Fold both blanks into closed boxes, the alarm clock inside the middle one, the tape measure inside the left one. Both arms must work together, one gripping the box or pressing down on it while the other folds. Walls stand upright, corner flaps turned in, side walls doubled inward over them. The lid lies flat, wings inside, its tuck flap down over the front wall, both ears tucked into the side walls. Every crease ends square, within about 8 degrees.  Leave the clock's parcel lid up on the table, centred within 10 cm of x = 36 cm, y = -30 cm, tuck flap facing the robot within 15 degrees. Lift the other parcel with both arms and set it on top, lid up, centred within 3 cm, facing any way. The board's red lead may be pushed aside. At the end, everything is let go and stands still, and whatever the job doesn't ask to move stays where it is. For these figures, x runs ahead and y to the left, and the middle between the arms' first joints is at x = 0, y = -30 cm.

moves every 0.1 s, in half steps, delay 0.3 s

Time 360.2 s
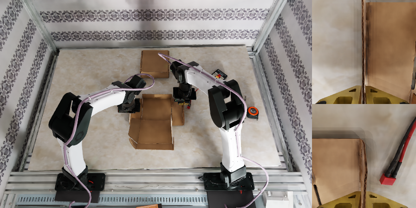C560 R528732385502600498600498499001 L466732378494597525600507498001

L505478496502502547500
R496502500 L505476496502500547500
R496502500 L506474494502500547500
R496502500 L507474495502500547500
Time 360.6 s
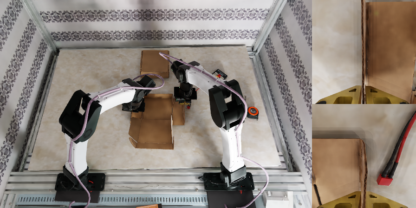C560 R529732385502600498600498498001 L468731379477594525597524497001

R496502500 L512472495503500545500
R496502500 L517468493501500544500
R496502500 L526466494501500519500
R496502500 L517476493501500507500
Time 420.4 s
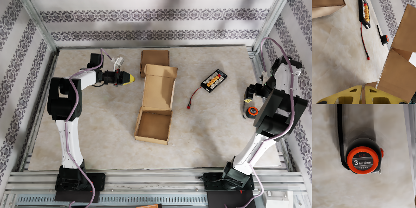C560 R610715375499600498597501474092 L470711407596526508527412460000

R500496500
hold
hold
hold
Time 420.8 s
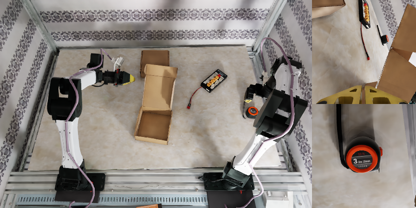C560 R610714375500600498597500474092 L470711407596526508527412460000

R500530500499504502500
R502560501499506502500
R502570501499508502500
R503570506499506502500
R509566514502506501500
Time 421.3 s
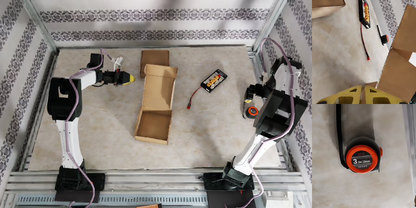C560 R610715374500600498597500474092 L470711407596526508527412460000

R507570513
R502574508
R502566505496504503500
R502558505
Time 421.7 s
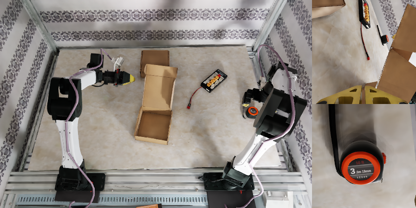C560 R610723374500600499596500473092 L470711407596526508527412460000

R502552505
R498552504496504503500
R497552501495504504500
R496552498495504504500
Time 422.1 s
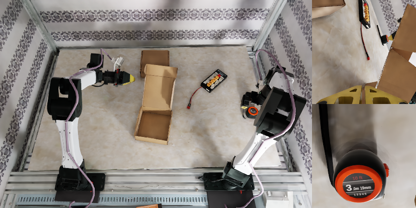C560 R611729375501600500596499473092 L470711407596526508527412460000

R497546501495504504500
R496538498493504505500
R497530501493504505500
R496528498493504505500
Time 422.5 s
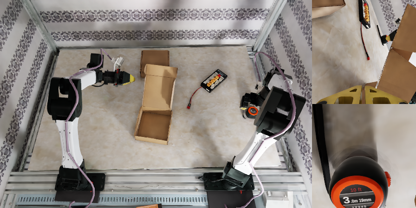C560 R611732375501600501596499473092 L470711407596526508527412460000

R497526501495504504500
R497524501495504504500
R497524501495504504500
R497524501495504504500
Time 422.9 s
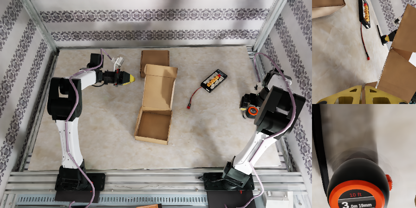C560 R611732375501600500596499473092 L470711407596526508527412460000

R499524502495504504500
R499520502495504504494
R498512504498502504494
R502502505502502501488
R503496506503500499488
R503496506503500499488
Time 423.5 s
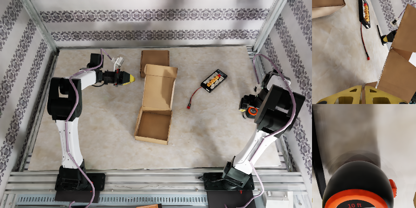C560 R610735374499600497596500472088 L470711407596526508527412460000

R502496505503500499488
R501496503500500500488
R499498502500500500488
R500498500500500500488
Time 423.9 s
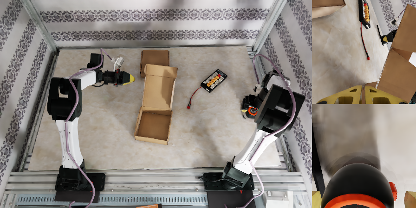C560 R611736375499600497596500471070 L470711407596526508527412460000

R497500496499500502488
R497500496499500502494
R497500496499500502494
R498500499500500500494
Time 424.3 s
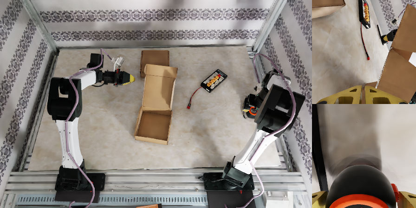C560 R611735375500600498596500471060 L470711407596526508527412460000

R498500499500500500504
hold
R500498500
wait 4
R501460503
R502420505504500497500
R500376504
R495346497
